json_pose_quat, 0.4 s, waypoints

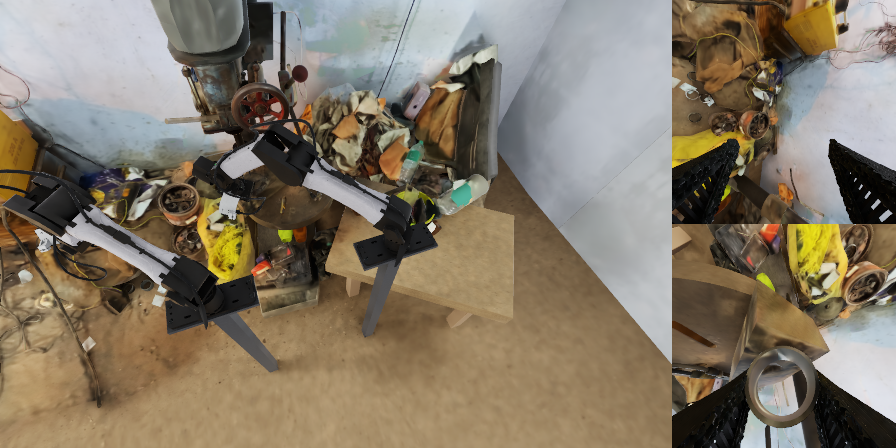R 427 121 358, 50 -14 -86, 51 85 16, 54. L 450 617 389, 81 28 -52, 54 1 84, 93. Camera -341 49 1240, 51 -18 -84, -33 -94 0
{"right": {"position": [0.427, 0.121, 0.358], "rotation": [0.269, 0.278, 0.922, 0.008], "gripper": 0.054}, "left": {"position": [0.450, 0.617, 0.389], "rotation": [0.249, 0.562, 0.667, 0.421], "gripper": 0.093}}

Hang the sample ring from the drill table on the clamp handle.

{"right": {"position": [0.395, 0.143, 0.438], "rotation": [0.267, 0.311, 0.910, 0.069], "gripper": 0.014}, "left": {"gripper": 0.094}}
